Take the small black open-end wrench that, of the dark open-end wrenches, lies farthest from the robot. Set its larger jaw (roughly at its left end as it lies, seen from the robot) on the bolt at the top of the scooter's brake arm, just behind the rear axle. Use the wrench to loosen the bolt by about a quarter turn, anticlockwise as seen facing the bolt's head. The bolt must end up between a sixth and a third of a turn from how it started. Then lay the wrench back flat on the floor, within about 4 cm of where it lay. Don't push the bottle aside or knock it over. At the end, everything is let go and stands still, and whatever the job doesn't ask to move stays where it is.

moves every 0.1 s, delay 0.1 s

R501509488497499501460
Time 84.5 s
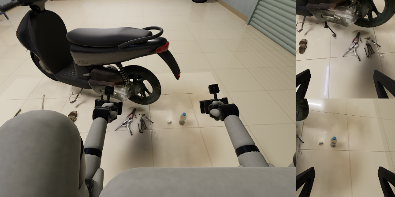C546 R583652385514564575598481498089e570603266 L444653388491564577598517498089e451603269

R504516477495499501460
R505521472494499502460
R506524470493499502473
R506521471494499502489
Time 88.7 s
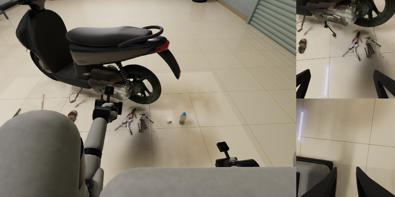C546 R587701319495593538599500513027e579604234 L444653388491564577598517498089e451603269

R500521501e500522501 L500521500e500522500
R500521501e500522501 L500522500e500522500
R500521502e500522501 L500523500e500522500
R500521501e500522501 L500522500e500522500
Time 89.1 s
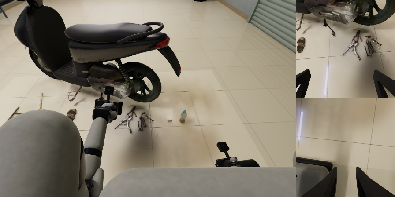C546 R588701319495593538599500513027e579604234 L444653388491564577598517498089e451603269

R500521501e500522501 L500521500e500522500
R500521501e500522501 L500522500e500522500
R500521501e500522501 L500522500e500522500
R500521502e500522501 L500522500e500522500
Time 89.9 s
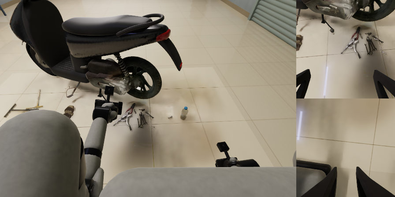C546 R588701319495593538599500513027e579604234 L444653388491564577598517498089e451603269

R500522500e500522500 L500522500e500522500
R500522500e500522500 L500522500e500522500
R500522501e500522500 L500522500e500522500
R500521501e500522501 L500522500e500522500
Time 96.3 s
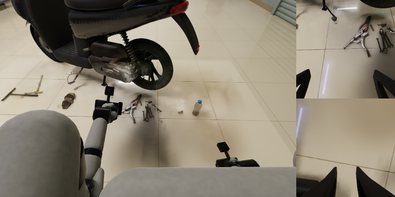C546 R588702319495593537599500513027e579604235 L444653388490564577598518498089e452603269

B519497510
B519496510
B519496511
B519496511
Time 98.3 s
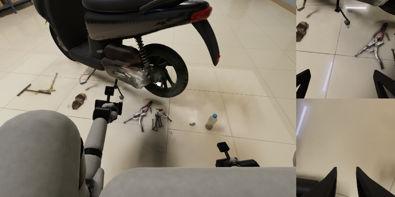C546 R588702319495593537599500513027e579604235 L444653388490564577598518498089e452603269

B519497511
B519498511
B519498511
B519498511
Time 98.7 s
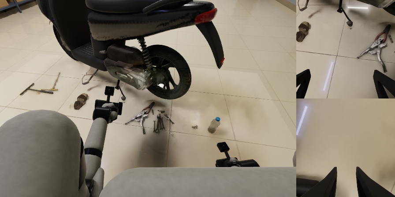C546 R588702319495593537599500513027e579604235 L444653388490564577598518498089e452603269

B519498511
B519498510
B519498510
B519498511
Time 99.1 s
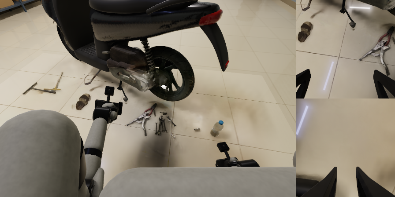C546 R588702319495593537599500513027e579604235 L444653388490564577598518498089e452603269

B519498511
B519498511
B519498511
B519498511
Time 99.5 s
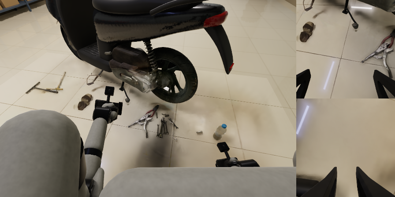C546 R588702319495593537599500513027e579604235 L444653388490564577598518498089e452603269

B519498511
B519498511
B519498511
B519499511
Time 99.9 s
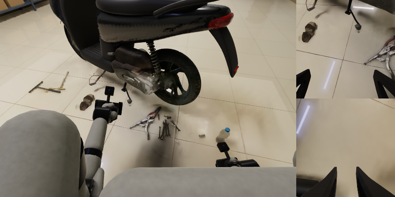C546 R588702319495593537599500513027e579604235 L444653388490564577598518498089e452603269

B520499511
B520498511
B520498511
B519498511
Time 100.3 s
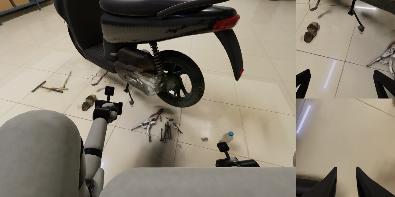C546 R588702319495593537599500513027e579604235 L444653388490564577598518498089e452603269

B519498511
B519498511
B519498511
B519498511
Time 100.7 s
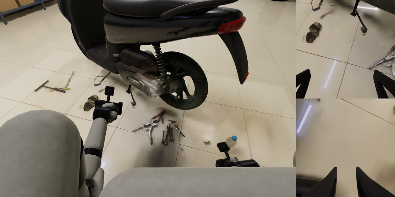C546 R588702319495593537599500513027e579604235 L444653388490564577598518498089e452603269

B519498511
B519498511
B519498510
B520498511
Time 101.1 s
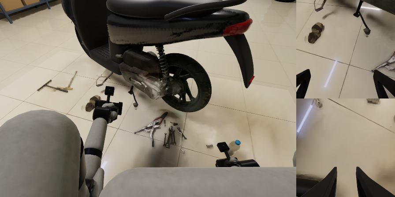C546 R588702319495593537599500513027e579604235 L444653388490564577598518498089e452603269

B520498511
B520498511
B520498511
B519498511
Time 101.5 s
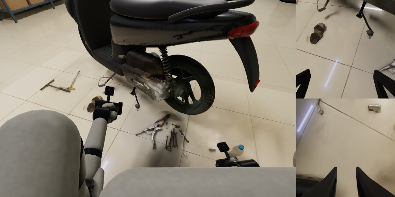C546 R588702319495593537599500513027e579604235 L444653388490564577598518498089e452603269

B519498511
B519498511
B519498511
B519498511
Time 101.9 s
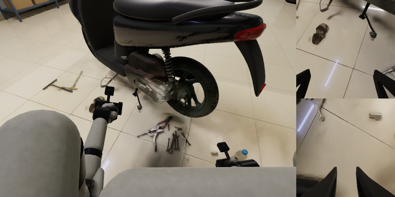C546 R588702319495593537599500513027e579604235 L444653388490564577598518498089e452603269

B519498511
B519498511
B519498511
B520498511
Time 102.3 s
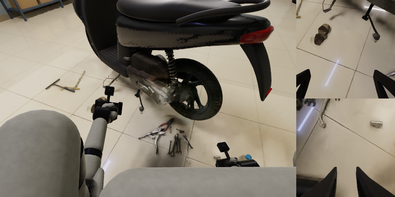C546 R588702319495593537599500513027e579604235 L444653388490564577598518498089e452603269

B520498510
B520498511
B520498511
B519498511
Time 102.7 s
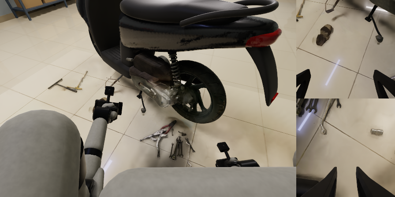C546 R588702319495593537599500513027e579604235 L444653388490564577598518498089e452603269

B519498511
B519498511
B519498511
B519498511
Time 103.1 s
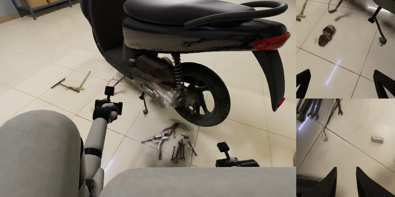C546 R588702319495593537599500513027e579604235 L444653388490564577598518498089e452603269

B519498511
B519498511
B520498511
B520498511
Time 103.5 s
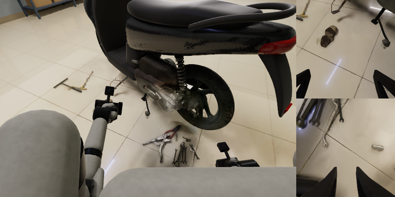C546 R588702319495593537599500513027e579604235 L444653388490564577598518498089e452603269

B520497511
B519497511
B519497510
B519498511
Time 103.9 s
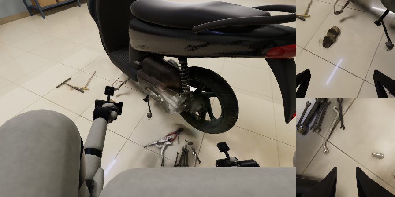C546 R588702319495593537599500513027e579604235 L444653388490564577598518498089e452603269

B519498511
B520498511
B520498511
B520498511
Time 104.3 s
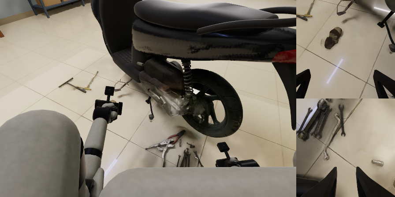C546 R588702319495593537599500513027e579604235 L444653388490564577598518498089e452603269

B519498511
B519498511
B519498511
B519498511
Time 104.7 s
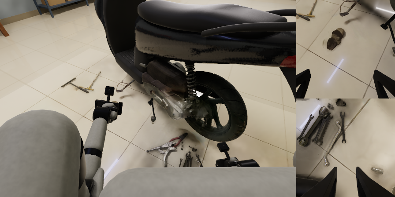C546 R588702319495593537599500513027e579604235 L444653388490564577598518498089e452603269

B520497511
B520497510
B520497510
B519498511
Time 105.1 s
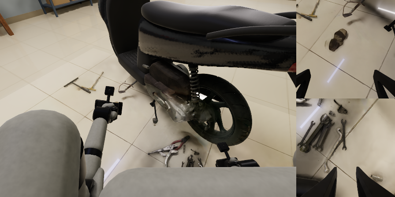C546 R588702319495593537599500513027e579604235 L444653388490564577598518498089e452603268

B519498511
B514499508
B509499504
B505500501
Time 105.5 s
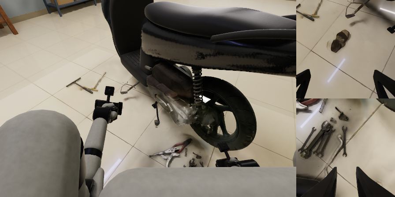C546 R588702319495593537599500513027e579605234 L444653388490564577598518498089e452603268

hold
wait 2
R500508500e500508500 L499508500e500508500
R500515499e501515500 L500515500e500515500
R500520499e501520500 L500521500e500520500
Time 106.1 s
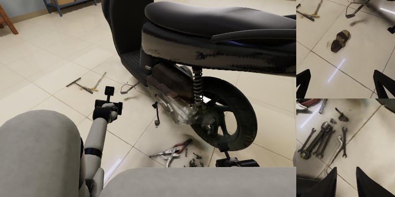C546 R588702319495593537599500513027e579605235 L444653388490564577598518498089e452603269

R500522500e500522500 L500522500e500522500
R500522501e500522500 L501522500e500522500
R499522501e500522500 L500522500e500522500
R499522500e500522500 L500522500e500522500
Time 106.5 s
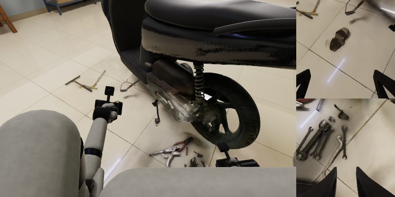C546 R588702319495593537599500513027e579604235 L444653388490564577598518498089e452603269

R500521500e500522500 L501522500e500522500
R500521500e500522500 L500522500e500522500
R500522500e500522500 L500522500e500522500
R499522501e500522501 L500523500e500522500
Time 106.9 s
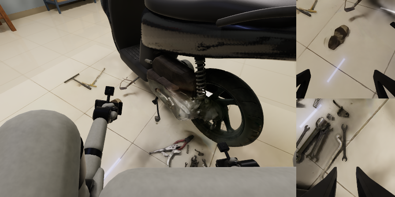C546 R588702319495593537599500513027e579604235 L444653388490564577598518498089e452603269

R499522500e500522501 L500523500e500522500
R500522500e500522500 L500522500e500522500
R500522500e500522500 L500522500e500522500
R500522500e500522500 L500522500e500522500
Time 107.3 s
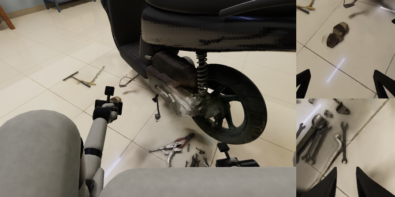C546 R588702319495593537599500513027e579604235 L444653388490564577598518498089e452603269

R500522500e500522500 L500522499e500522500
R500522500e500522500 L500522500e500522500
R499521501e500522500 L500522500e500522500
R499521501e500522500 L501523500e500522500
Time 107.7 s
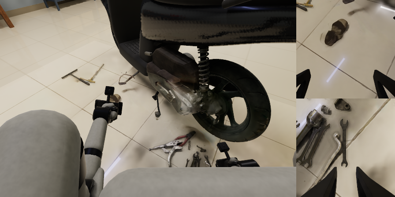C546 R588702319495593537599500513027e579604235 L444653388490564577598518498089e452603269

R500522500e500522500 L500523500e500522500
R500516500e500516500 L500516500e500516500
R500510500e500510500 L500510500e500510500
R500505501e500505500 L500506500e500505500
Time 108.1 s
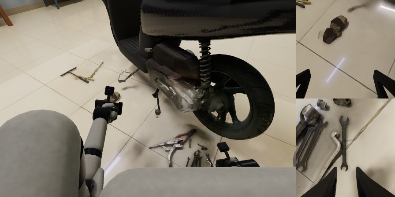C546 R588702319495593537599500513027e579604235 L444654388490564576598518498089e452603269

R500504500e501505500 L500505500e499505500
R500504501e501505500 L500504500e499506500
R500503502e501506500 L501504500e499507499
R500504501e500506500 L501505500e500506500
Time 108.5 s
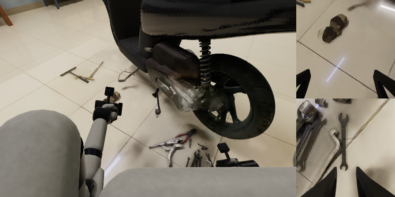C546 R588702319495593537599500513027e579604235 L444654387490564576598518498089e452603269

R499503501e500505500 L500503500e500505500
R499503501e501505500 L500504500e499505500
R500503502e501506500 L500504500e499506500
R500504502e501507499 L501504500e499507500
R499505501e501506500 L500505500e500507500
